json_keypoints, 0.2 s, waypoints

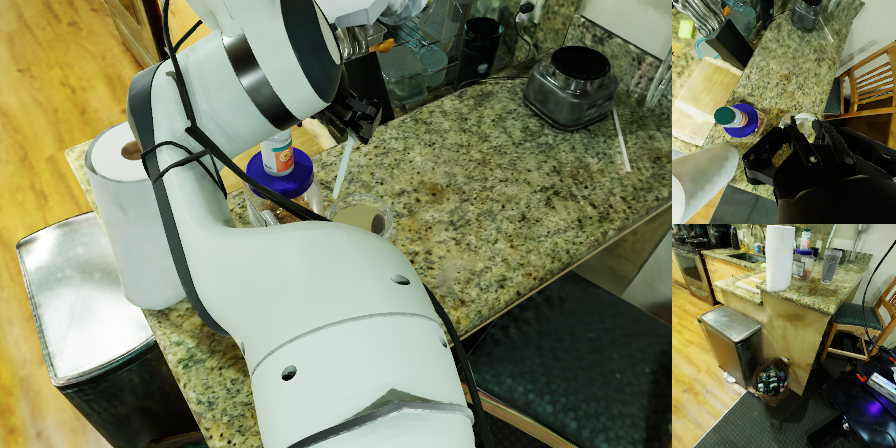R 714 -50 341, 29 -39 -87, -63 -77 14, 34. Camera 155 9 824, 64 -4 -77, -7 -100 -1
{"arm": {"points": [678.7, -2.7, 445.3, 730.6, -29.0, 337.0, 696.7, -70.6, 344.4]}}

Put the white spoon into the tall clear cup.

{"arm": {"points": [668.6, -8.3, 401.8, 713.4, -52.0, 298.5, 695.6, -74.0, 304.0]}}
